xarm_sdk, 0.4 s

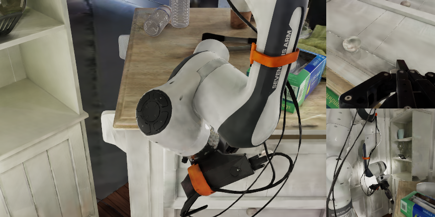R 331 -48 -71, -1 -71 -70, 65 53 -55, 0. Camera 20 538 485, 54 -63 -55, -76 -65 0
arm.set_servo_cartesian([331.3, -47.9, -70.5, -142.2, 26.9, 148.7])
arm.set_gripper_position(0)

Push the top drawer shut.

arm.set_servo_cartesian([352.1, -68.6, -72.4, -140.6, 25.5, 150.2])
arm.set_gripper_position(2)
